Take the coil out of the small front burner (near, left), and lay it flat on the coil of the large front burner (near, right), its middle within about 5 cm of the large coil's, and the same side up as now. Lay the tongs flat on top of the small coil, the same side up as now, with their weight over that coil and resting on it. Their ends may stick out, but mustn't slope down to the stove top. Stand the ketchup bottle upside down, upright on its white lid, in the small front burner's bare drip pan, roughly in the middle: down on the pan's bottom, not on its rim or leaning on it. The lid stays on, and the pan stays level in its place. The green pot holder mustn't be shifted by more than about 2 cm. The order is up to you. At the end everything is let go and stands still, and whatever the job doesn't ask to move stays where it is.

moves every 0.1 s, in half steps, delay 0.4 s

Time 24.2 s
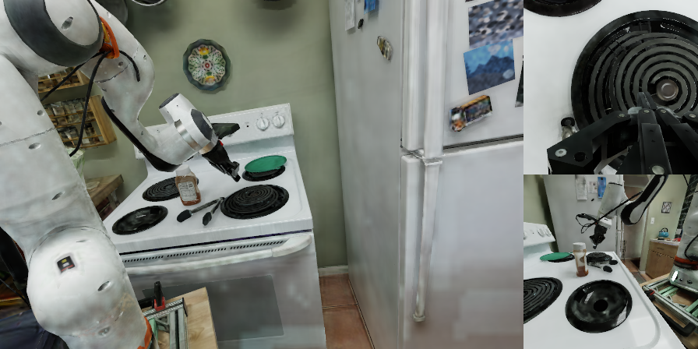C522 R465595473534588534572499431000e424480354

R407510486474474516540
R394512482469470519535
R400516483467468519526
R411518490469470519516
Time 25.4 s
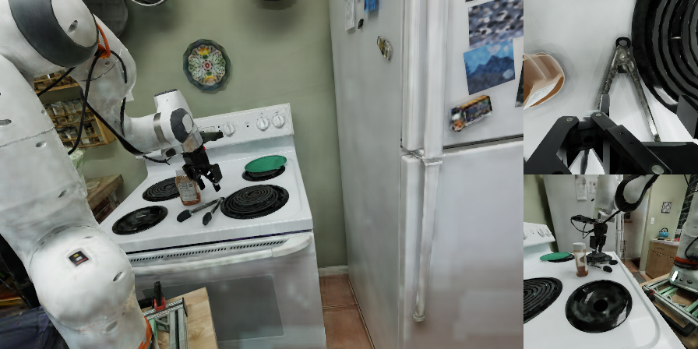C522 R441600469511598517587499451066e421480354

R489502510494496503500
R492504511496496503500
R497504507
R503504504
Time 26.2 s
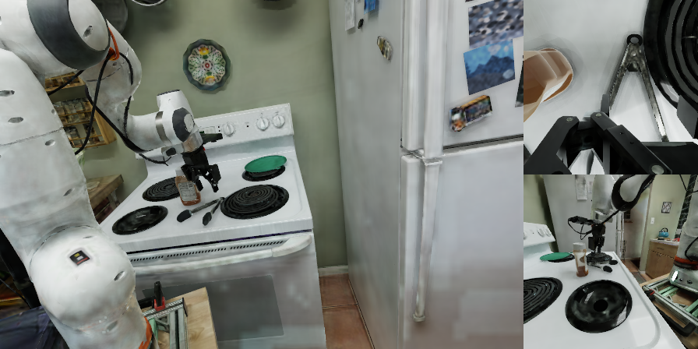C522 R438601470507599514588500453066e423481357

R504498497
R504498497
R504498497
R504498497
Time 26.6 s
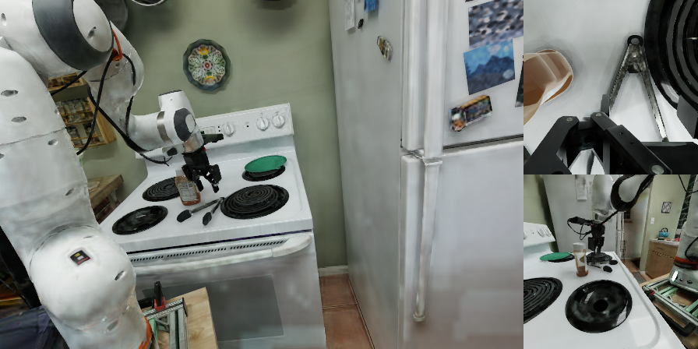C522 R439601470507599513588500453066e424481357

R502498498
R502498498
R502498498
R500506500
R500514502
R499530506
R498546511
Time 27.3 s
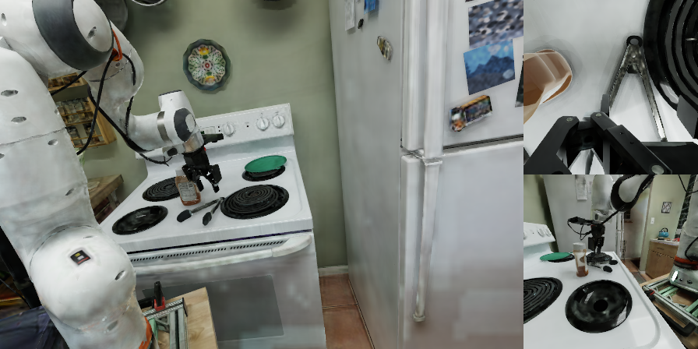C522 R439601470507599513589500454066e424481357

R496564515500506502500
R495574519503506504500
R495570521503506506500
R495562519503504506500
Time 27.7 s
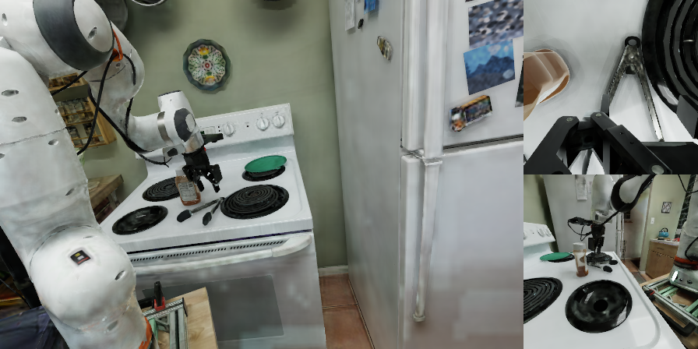C522 R439602470509599513589498455066e425481358

R495546519503504506500
R493534519503504506500
R491520520505504503500
R493514517505504503500
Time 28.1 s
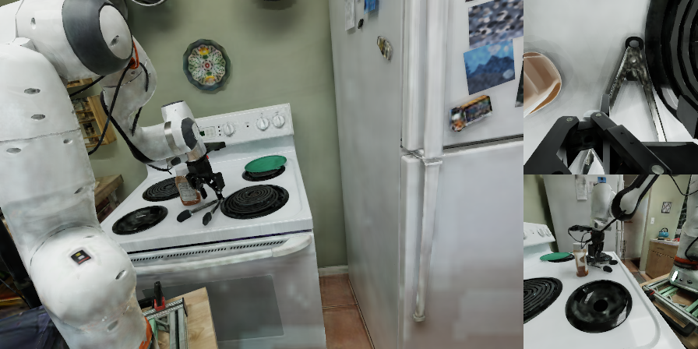C522 R440610471509599512589497454066e429483363

R492512515505504503500
R492510513505504503500
R492506513503504504460
R492504513503504504460
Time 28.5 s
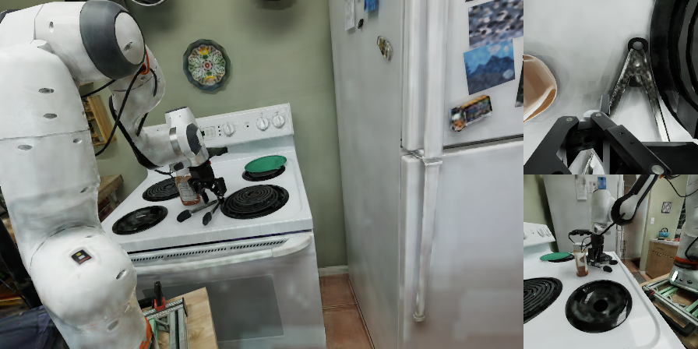C522 R440614471509599512589498454066e432485365

R494504511503504504460
R495504509503504504460
R497504509503504504460
R497504509503504504460
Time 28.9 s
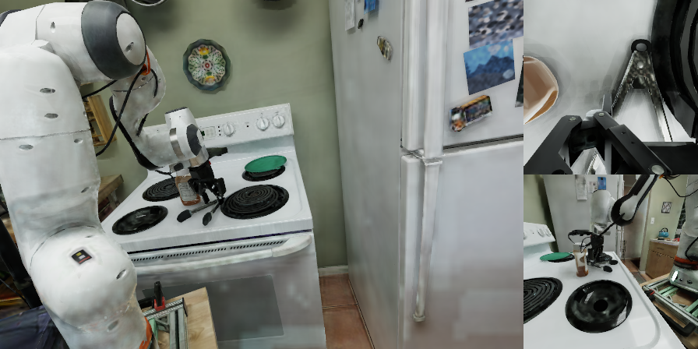C522 R440614472509599512589498454063e432485366

R497504509503504504460
R497504509
R497506507
R497506505
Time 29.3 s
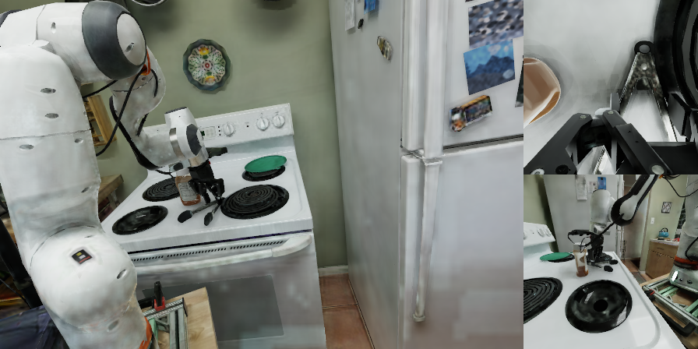C522 R440614472509599513589498454050e432485366

R498506500
R498506498
R498506498
R498506498
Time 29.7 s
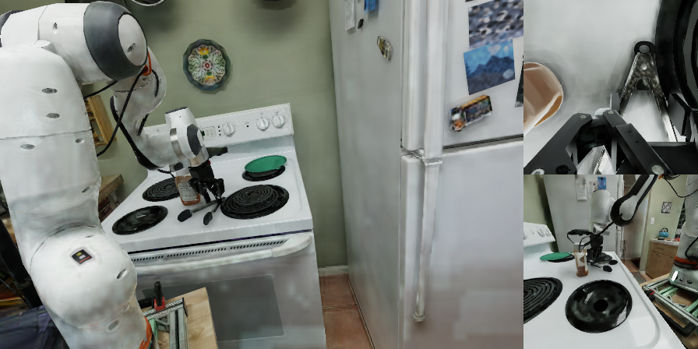C522 R440614473508599514588499453050e432485366

R498506498
R498506498
R497506496
R497506496
R495504495
R493504491
R485504484
R478502475
R473500470
R468500463
R471502460498498498514
R477504459498498498510
R484508462498500498510
R491508469
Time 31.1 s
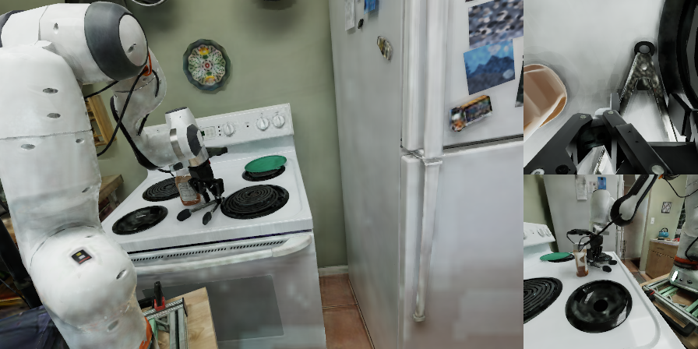C522 R439614473507599514588501452050e432485366

R497502478
R500500486
R500498488
R502498488
